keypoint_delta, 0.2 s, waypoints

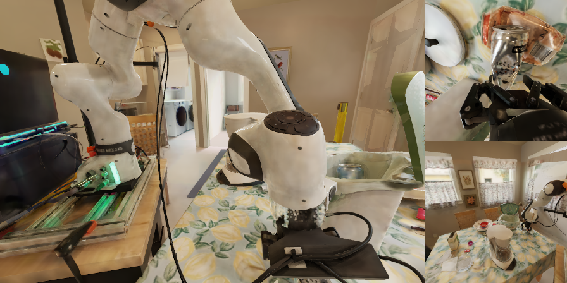R 176 370 286, 21 97 15, -97 18 16, 85. Camera 407, -1 27 96, 100 4 0

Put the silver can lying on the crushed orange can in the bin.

R509510497497499496507501492
